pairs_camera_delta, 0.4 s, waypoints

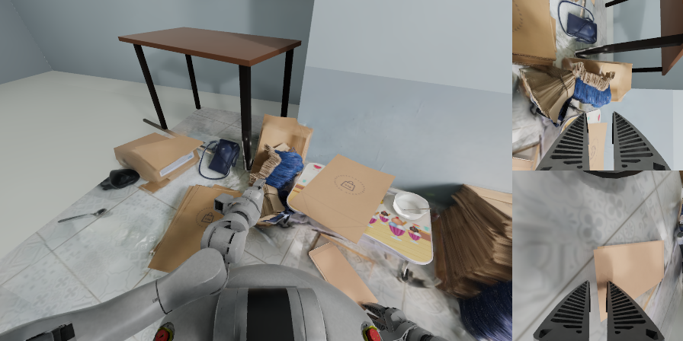R 433 546 804, -19 24 95, -24 -95 19, 29. L 21 64 757, 28 -27 92, 12 -94 -32, 43. Base. Camera 975, 0 -75 -66

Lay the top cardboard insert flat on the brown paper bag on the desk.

R: position x=-3 y=-8 z=+13 rotation rx=+0.3 ry=+0.1 rz=+0.0 grip=-4 | L: position x=+0 y=+0 z=+0 rotation rx=+0.1 ry=+0.1 rz=+0.0 grip=+1 | base forward=+0 left=+0 turn_left=+0.0
